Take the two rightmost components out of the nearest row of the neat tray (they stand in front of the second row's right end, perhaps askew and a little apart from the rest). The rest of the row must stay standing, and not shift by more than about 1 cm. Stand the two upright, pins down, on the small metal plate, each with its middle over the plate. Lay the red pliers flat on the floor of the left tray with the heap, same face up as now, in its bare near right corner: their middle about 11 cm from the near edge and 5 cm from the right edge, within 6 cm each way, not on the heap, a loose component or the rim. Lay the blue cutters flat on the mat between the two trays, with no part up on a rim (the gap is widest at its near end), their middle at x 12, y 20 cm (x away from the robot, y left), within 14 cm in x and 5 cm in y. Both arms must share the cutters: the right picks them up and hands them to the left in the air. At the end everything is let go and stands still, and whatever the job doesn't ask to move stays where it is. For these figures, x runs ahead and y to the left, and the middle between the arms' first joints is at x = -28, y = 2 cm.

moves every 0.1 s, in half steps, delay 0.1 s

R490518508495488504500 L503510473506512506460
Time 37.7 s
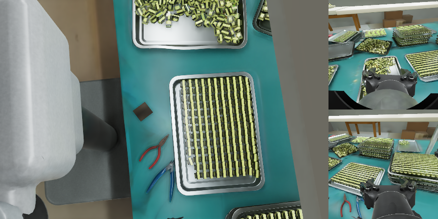C581 R513722207576556534539503408090e370655173 L495723375581558494489505401089e352679354

R479536518491476511500 L504518448509522513460
R471554524486464515500 L508526417513534517460
R467562529482458517500 L509530404516540520470e540468623
R462574533480452520500 L513532387517546522482e577452665
R456578539479446522500 L508538379517550525491
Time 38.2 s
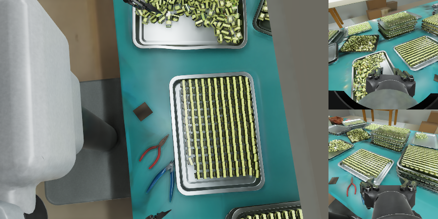C581 R507733211558568545562499421090e380650162 L497729359569570482464512408036e361672375

R456580539479446522500 L507540377519552526500
R456578539480448520500 L499550379522554528500e813342694
R460568536484452518500 L497550382516558520500e757428600
R479538522491472511500e587482463 L494544427515540517500e673486534
R496512507496490502500e541486484 L500530429508524514500e617536510
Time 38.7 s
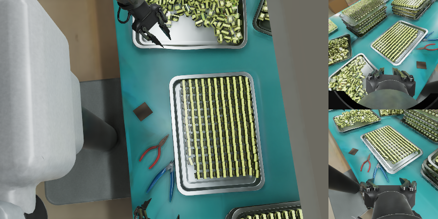C581 R497750219526582551588501453090e407645145 L499737337548583472432515429030e411639417

L503514436505514510500e589542502
R486522510493486507500 L508524406510526518500e694502482
R482534517491478511500 L511534379515544524500e785448440
R483536520492474509500 L517542392525556523500e807412387
R489520510494484506500 L522542410521556516500
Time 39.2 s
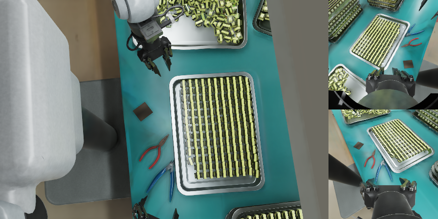C581 R495755221515586549593504464090e419642141 L499744314525592470413507451030e455635412

R497506505497494501500 L516542411513556513500
L510540417504556509500
L510538421497556505500
L504540431493554503500e576476392
Re508492498 L501540435492556502500e566482393
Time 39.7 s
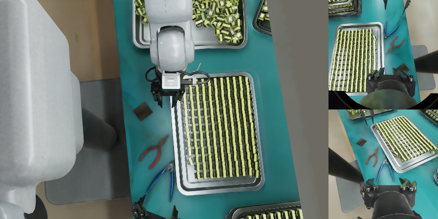C581 R494757222512587548595505468090e425642140 L500753291500594467400500502030e494627383

Re510492499 L504538446494556498500
L505538444491552499500
L498534447492546502500
L503530454494538501500e519546460
L504522464496530500500e510552480
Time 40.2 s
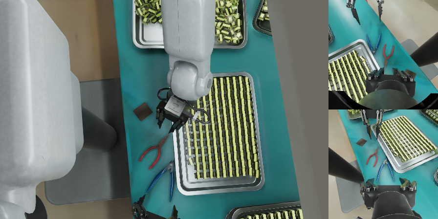C581 R494757222512587548595505468090e426641140 L499762275482592464412501548030e505628361

L502516463494522501500
L502508478497512501500
L504502490e500512500
Le496510510
hold
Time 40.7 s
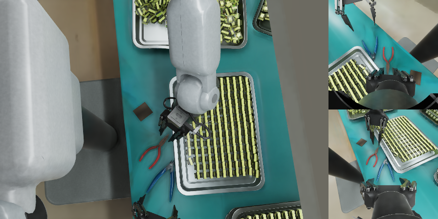C581 R494757222512587548595505468090e427640140 L499765270477591465420502560030e507635357

hold
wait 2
R501524513 L494516494
R503548528500502500500 L490534486
R497556531 L488538485
R494552527498498503500 L489532491e497542501
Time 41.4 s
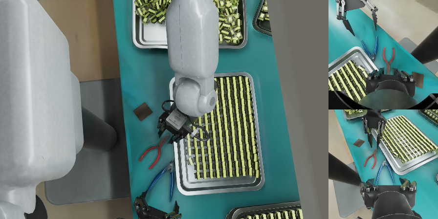C581 R495762226514586548594504465090e436639139 L498768268477591465419503559030e507639356

R497544519 L494526494e494540506
R493538515 L492520490
R494532510 L496516491
R492530509 L495514492
R496524507 L498508496
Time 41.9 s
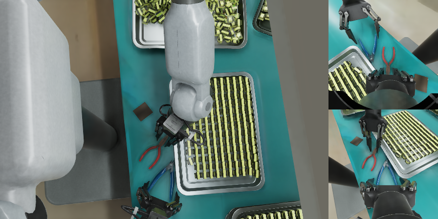C581 R496771231514587548594505465090e463635143 L496774266477591465419502559030e507646356

R497518505
R497510501
R499504497
hold
hold
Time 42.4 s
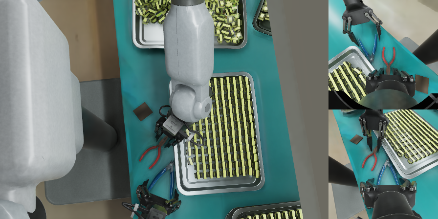C581 R496773232512587548594505466090e469635145 L496774266477591465419502559030e507646355

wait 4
R500502500500500500460 L500500500500502500470
R500502500500500500460 L500500500500500500470
R500500500500500500460 L500500500500500500480
R498500499500500500463 L500500500500500500487
R499502497500500500475 L500500500500500500487
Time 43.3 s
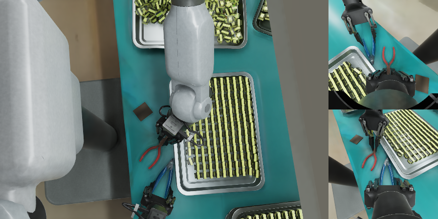C581 R496773232512587548594505466050e469635145 L496775266477591465420502560013e507646355

R498502499500502500476 L500500500500500500487
R498502499500502500476
R498502499
hold
hold
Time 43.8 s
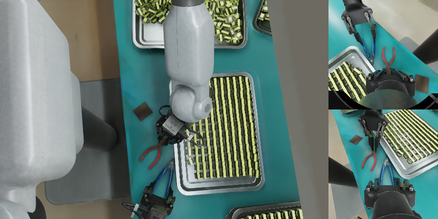C581 R496773232513587548594505466050e469635145 L496775266477591465420502560013e506646356

L500470500500494500490
L500442500500488500490
L504416509497472498490
L502408523496460500490
R495478485 L495432549497450501490
R493456474 L495456561498444499490
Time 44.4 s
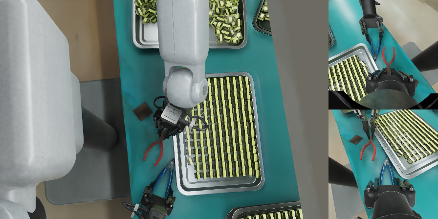C581 R495773231512587547594505467050e466636145 L498760271487591460407503537013e501640370

R497424482501502498490 L488478575499442502490e439490596
R505406489504502498490 L487488572498442503490e436488585
R523412546509498494490 L492496583502442501490
R532434584505490492490 L492496583500442500490
R521460616503478495490 L487496577497442501490e422500571
